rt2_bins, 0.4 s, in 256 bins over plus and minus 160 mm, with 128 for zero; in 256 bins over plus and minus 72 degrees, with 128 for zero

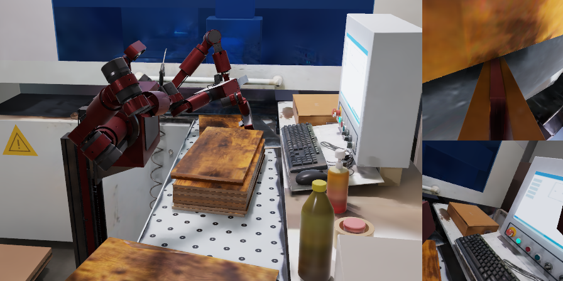R 435 -119 447, 58 80 16, 71 -59 38, 92. L 490 597 26, 21 58 -79, -18 81 55, 0. Camera 521 -1774 827, -10 93 -34, 99 10 0

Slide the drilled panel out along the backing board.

0 124 184 109 111 102 142 3 112 126 127 128 132 128 255
